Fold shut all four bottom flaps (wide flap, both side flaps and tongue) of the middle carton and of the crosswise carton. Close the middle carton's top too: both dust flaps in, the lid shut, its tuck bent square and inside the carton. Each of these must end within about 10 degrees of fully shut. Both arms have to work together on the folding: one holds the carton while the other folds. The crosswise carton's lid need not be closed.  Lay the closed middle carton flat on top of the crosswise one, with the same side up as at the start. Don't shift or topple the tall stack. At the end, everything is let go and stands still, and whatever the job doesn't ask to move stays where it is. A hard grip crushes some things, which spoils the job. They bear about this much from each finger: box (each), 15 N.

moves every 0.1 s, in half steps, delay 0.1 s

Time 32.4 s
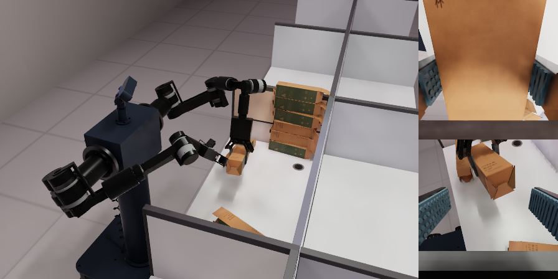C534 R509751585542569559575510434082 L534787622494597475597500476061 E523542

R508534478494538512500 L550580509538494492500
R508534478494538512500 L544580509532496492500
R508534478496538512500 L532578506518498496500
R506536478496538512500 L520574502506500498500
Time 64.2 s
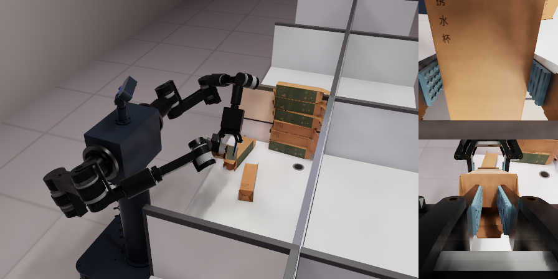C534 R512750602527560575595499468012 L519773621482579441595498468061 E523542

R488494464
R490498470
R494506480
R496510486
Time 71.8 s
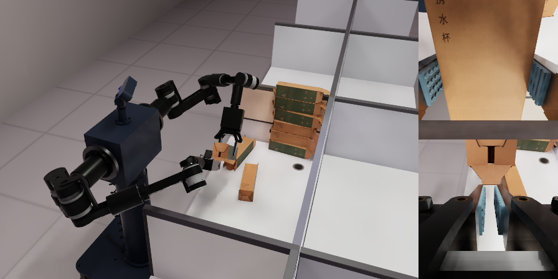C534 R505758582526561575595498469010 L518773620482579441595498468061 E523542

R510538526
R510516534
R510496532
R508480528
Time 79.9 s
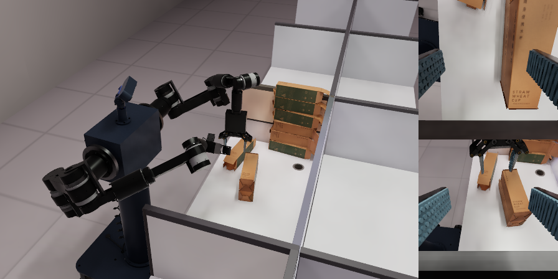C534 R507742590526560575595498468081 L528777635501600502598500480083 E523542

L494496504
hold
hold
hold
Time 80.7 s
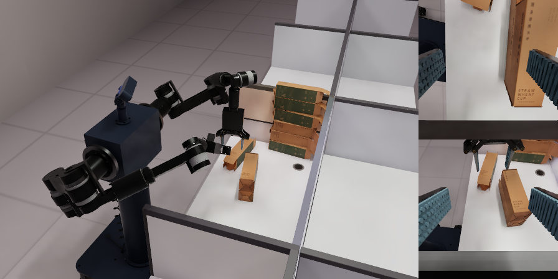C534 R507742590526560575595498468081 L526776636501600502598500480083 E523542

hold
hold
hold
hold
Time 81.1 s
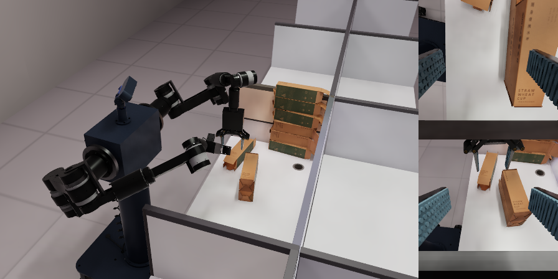C534 R507742590526560575595498468081 L526776636501600502598500480083 E523542

hold
hold
hold
hold
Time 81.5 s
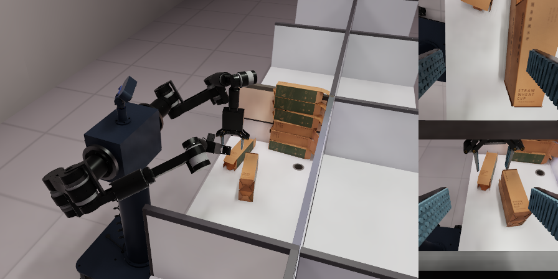C534 R507742590526560575595498468081 L526776636501600502598500480083 E523542

done
